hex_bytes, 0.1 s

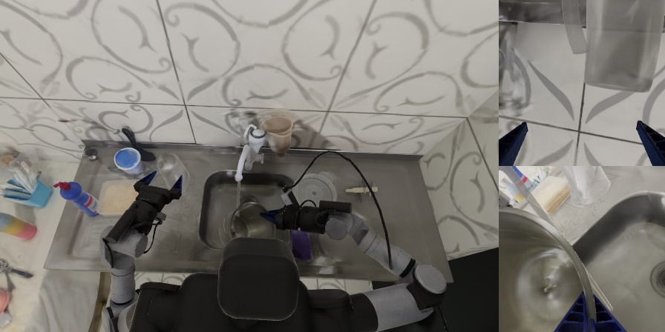R 68 979 333, -86 42 30, 49 49 72, 4. L -279 907 450, 27 34 90, -96 13 23, 103. Camera 1128, 2 88 48, 100 -2 0

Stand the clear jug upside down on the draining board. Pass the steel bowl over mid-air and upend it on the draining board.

7FB7F982B8027FA7FBFFF8037C87C58428517E0006
